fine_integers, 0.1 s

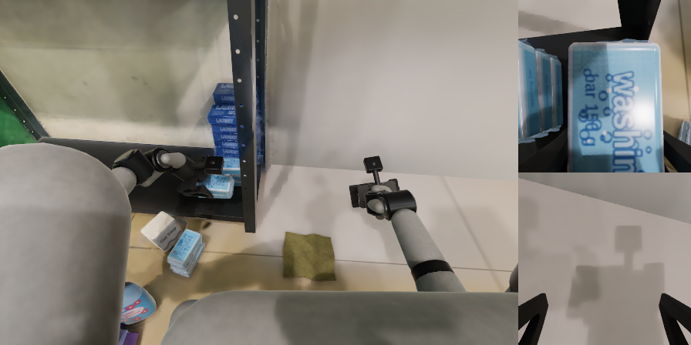R 584 -287 30, 73 -13 -68, 3 -97 22, 89. L 540 200 93, 12 -52 -85, -97 10 -20, 52. Base. Camera 64 58 662, 69 0 -73, 1 -100 0
58411,-28712,2968,27051,1704,11571,8940,54028,19998,9313,18166,-21246,7195,5237,0,0,0

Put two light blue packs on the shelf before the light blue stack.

58418,-28710,2977,27032,1723,11586,8940,54026,19979,9301,18165,-21246,7201,1161,926,-25,-19
